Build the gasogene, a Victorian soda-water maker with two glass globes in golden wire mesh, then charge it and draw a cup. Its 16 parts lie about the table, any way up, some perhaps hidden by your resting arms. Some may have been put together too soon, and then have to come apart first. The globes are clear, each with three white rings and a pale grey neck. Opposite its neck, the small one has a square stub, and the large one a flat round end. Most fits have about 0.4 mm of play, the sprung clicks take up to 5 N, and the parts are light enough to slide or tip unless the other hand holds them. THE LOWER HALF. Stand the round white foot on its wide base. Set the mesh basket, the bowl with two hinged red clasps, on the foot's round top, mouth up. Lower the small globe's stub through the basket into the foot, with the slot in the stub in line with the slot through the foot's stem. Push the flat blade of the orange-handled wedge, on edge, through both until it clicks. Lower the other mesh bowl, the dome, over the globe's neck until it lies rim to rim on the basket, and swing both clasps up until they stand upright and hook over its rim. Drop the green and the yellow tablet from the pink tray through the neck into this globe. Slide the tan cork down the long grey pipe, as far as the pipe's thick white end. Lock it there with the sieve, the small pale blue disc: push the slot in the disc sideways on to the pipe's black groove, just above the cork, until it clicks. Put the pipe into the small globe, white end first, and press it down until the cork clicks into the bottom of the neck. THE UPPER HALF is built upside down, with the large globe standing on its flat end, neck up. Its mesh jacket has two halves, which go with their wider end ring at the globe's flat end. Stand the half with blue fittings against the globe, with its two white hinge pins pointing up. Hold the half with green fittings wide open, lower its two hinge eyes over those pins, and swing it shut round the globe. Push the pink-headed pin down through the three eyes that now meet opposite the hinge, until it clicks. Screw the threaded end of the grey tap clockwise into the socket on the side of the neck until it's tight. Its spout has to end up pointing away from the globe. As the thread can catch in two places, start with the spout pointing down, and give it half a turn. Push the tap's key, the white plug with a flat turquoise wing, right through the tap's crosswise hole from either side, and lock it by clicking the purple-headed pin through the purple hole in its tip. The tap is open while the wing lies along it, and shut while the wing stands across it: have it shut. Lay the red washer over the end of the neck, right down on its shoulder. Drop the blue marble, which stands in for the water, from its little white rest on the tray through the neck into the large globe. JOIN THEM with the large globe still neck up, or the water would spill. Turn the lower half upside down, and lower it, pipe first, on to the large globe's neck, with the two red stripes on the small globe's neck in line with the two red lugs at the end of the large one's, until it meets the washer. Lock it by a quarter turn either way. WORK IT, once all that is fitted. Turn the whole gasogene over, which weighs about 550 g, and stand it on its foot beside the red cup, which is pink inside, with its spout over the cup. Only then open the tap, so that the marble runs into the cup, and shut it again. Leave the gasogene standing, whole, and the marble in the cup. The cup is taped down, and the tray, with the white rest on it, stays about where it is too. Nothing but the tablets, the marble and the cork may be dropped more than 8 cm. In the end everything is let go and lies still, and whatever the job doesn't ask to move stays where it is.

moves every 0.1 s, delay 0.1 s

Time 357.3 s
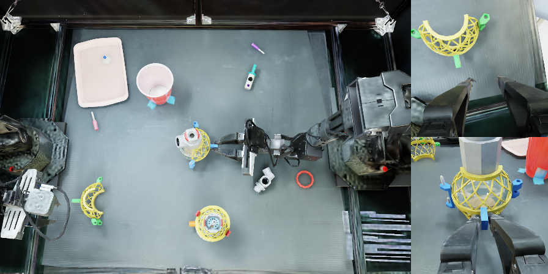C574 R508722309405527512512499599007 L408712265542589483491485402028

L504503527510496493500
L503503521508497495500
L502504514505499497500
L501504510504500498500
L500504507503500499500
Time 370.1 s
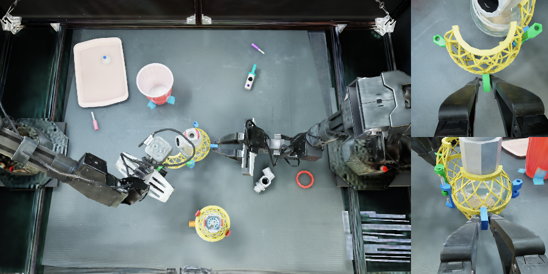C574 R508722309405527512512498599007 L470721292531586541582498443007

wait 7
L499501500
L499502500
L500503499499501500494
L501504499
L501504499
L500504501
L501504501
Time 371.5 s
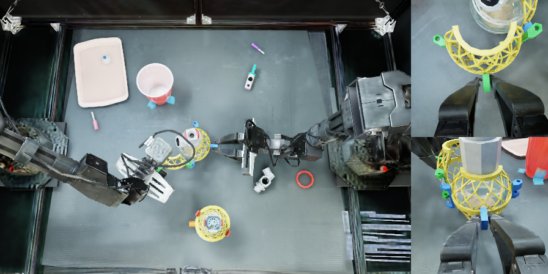C574 R508722309405527512512498599007 L470723291531586540582498442007

L501503501
L501503501
hold
hold
hold
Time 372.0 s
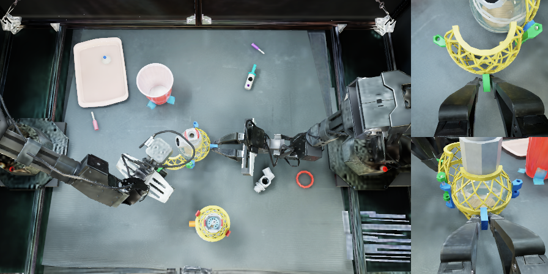C574 R508722309405527512512498599007 L470724292531586540582498442007

hold
L501500501500500501494
L501500501501500504493
L501501502501502503493
L501501503500504500493
L501502504500505499494
L501502505500506498494
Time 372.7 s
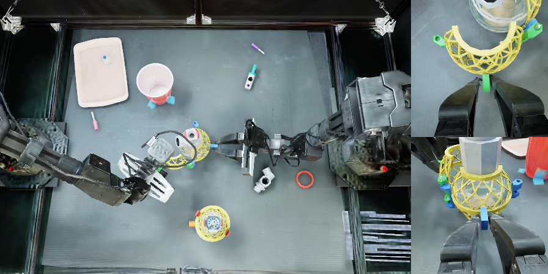C574 R508722309405527512512498599007 L470725293530587539579500439007

L501499506500508501494
L500498508500510503494
L501498507499509502494
L501499506499507499494
L501500504499506497494
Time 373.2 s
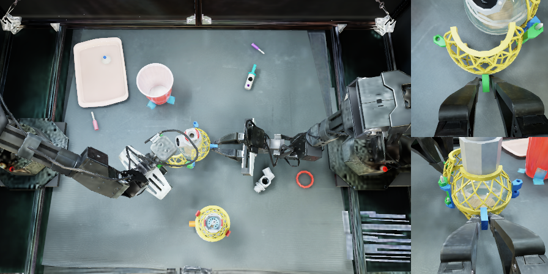C574 R508722309405527512512498599007 L470726295533587536571502430007

L501500504500506496494
L501500504500504497494
L501500503
L501500502
hold
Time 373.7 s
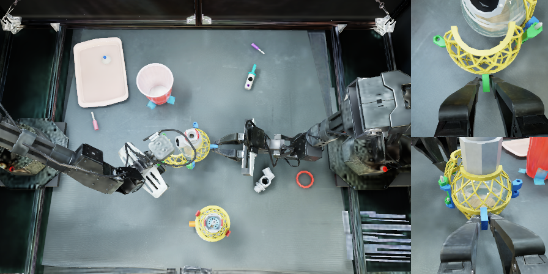C574 R508722309405527512512498599007 L470726296538586534567500426007

hold
L501500502
L501500502
hold
L501500502
L501500502
L501500502
hold
L500500502
L501500502
L502500505499503500494
L502500508500508500494
L504500514500517500494
L506500518500525500494
L509500521500530499494
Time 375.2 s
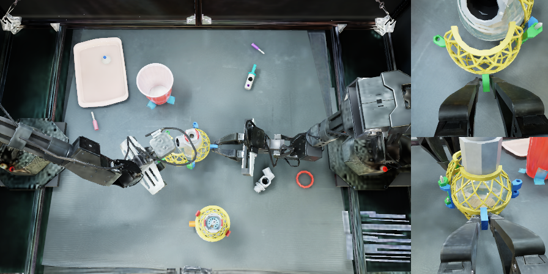C574 R508722309405527512512498599007 L470726301543586526551501414007

L510500521500531499494
L511500519499530499494
L512500517499527500494
L510500513498521500494
L509500509497516500494
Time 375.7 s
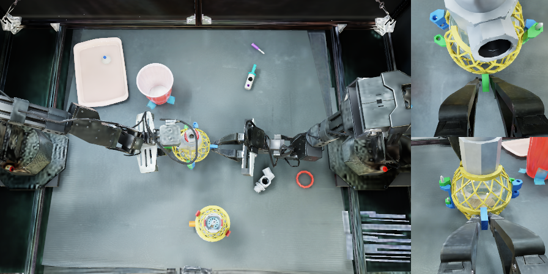C574 R508722309405527512512498599007 L475726311551586505504503400007

L508500505497511500494
L508500503497508500494
L506500502498506500494
L505499501498504500494
L504499500
